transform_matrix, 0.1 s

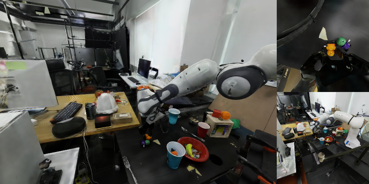R 670 126 22, -23 0 -97, -1 100 0, 56. Camera 247 601 602, 70 -61 -36, -65 -76 4
matrix: -0.973 -0.012 -0.229 0.670 -0.011 1.000 -0.005 0.126 0.229 -0.002 -0.973 0.022; gripper: 0.056

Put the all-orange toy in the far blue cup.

matrix: -0.978 -0.014 -0.209 0.678 -0.014 1.000 -0.001 0.129 0.209 0.002 -0.978 0.017
